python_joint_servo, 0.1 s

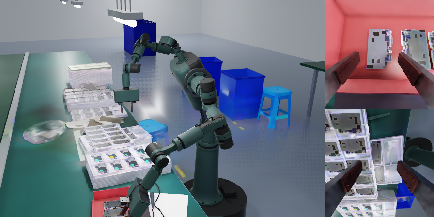R joints 46 109 138 63 132 -60 -36, 583 -41 175, 0 0 -100, -99 -15 0, 56. L joints -19 7 11 -67 -110 39 22, 639 821 49, 54 1 -84, 3 -100 1, 60. Base. Head 11 62. Camera 642 1835 871, -14 -93 -34, -99 15 0
right.servo_j([0.799, 1.894, 2.402, 1.096, 2.296, -1.042, -0.623])
right.gripper.move(0.056)
left.servo_j([-0.327, 0.129, 0.192, -1.176, -1.919, 0.684, 0.387])
left.gripper.move(0.060)
base.move(0.000, 0.000, 0.000)
head.move(0.192, 1.082)

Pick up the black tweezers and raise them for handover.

right.gripper.move(0.054)
left.servo_j([-0.347, 0.118, 0.178, -1.189, -1.891, 0.713, 0.367])
